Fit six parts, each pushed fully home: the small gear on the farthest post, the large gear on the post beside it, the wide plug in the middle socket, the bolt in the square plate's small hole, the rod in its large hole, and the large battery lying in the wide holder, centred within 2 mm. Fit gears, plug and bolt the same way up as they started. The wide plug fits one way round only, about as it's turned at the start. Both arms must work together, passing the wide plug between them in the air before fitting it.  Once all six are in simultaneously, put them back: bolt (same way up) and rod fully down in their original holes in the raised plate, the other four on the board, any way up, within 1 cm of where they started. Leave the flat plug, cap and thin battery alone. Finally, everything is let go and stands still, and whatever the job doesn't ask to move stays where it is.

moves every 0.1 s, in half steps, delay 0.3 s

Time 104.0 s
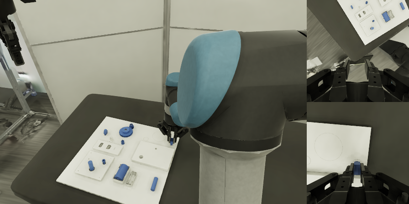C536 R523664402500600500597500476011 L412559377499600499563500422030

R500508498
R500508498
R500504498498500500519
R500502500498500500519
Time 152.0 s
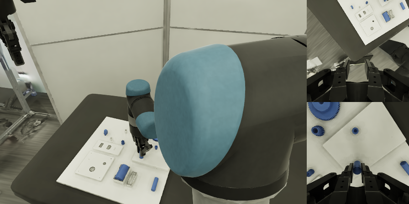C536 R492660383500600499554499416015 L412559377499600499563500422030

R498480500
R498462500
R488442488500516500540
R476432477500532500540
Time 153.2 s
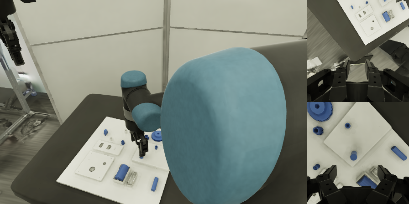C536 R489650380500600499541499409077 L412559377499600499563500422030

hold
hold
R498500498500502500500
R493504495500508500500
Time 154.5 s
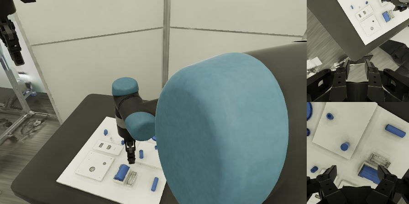C536 R482653374500600500511500401077 L412559377499600499563500422030

R476530465498538498500
R481526469498532500500
R486522476498526500500
R493516483498516500500
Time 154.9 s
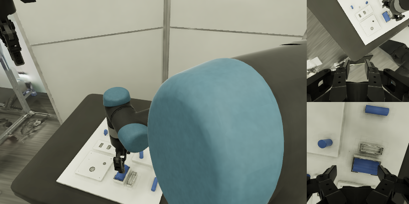C536 R476658367500600500480500402077 L412559377499600499563500422030

R496512490498508498500
R499510494
R501510496
R502508498
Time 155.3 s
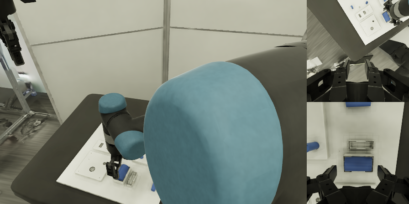C536 R474660365500600500468500405077 L412559377499600499563500422030

R502508498
R500506498
hold
hold
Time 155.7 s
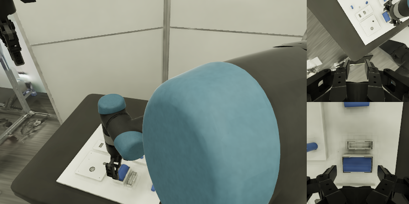C536 R474660364500600500468500405077 L412559377499600499563500422030

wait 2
R500506500
R500510502
R500514502
R500514500
R502510500
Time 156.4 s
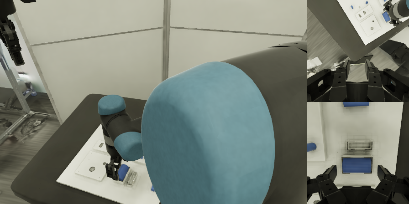C536 R474661364500600499468500405077 L412559377499600499563500422030

R502506500
hold
hold
hold
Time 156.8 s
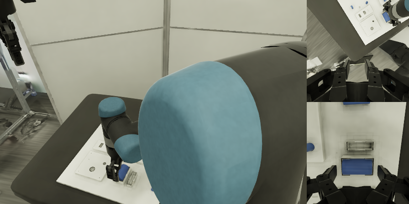C536 R474663364500600499468500405077 L412559377499600499563500422030

hold
R500502500500500500460
R500500500500500500460
R500500500500500500460
R500500500500500500460
R500500500500500500460
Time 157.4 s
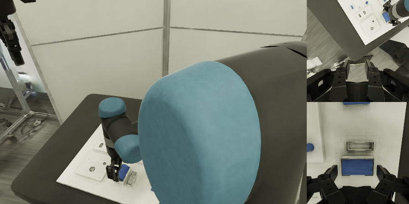C536 R474664364500600499468500405066 L412559377499600499563500422030

R500500500500500500460
R500500500500500500460
hold
hold
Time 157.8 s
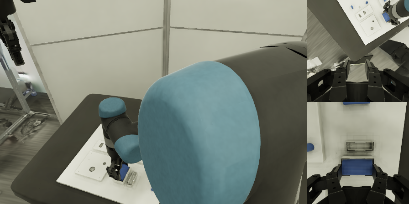C536 R474664364500600499468500405055 L412559377499600499563500422030

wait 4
R500498500
hold
R500492500
R498488502
R498480502
R497476505
R497472505
R497470505
R506454501502498502490
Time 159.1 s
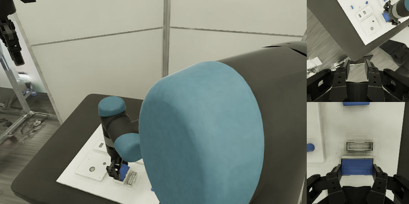C536 R474662364501600499468499405055 L412559377499600499563500422030

R517438495502496502490
R533428491
R540428486
R529452491
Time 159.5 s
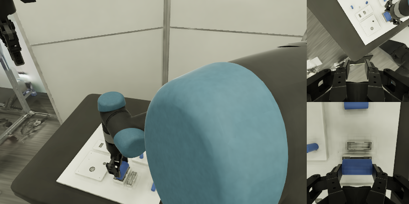C536 R475657364501600499469499405055 L412559377499600499563500422030

R512476496
R500496502
R498496502
R498496502
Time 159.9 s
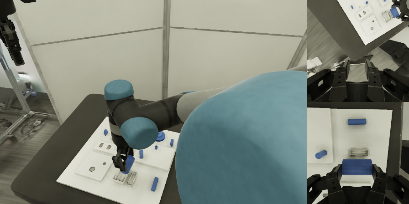C536 R481647362500600499470499405055 L412559377499600499563500422030

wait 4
R521530495
R561586478
R578608469
R551572478
R515524492
R502504498
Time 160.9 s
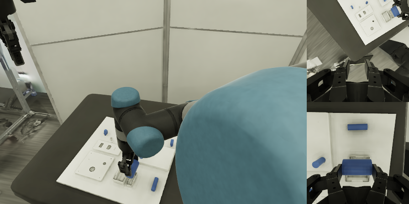C536 R489658359500600500470500405055 L412559377499600499563500422030

R502504498
R502504498
R502504498
R502504498
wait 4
R502504500
R502508498
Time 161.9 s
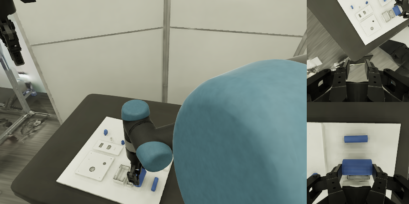C536 R491661358500600500470500405055 L412559377499600499563500422030

R502510498
R500510500
R500508502
R500508502
R500504500
R500504500
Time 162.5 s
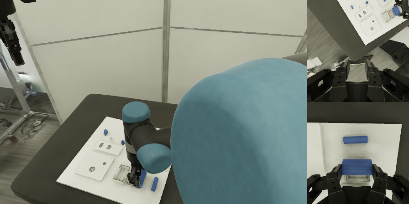C536 R491663358500600500470500405055 L412559377499600499563500422030

R500502500
R498504500
hold
hold
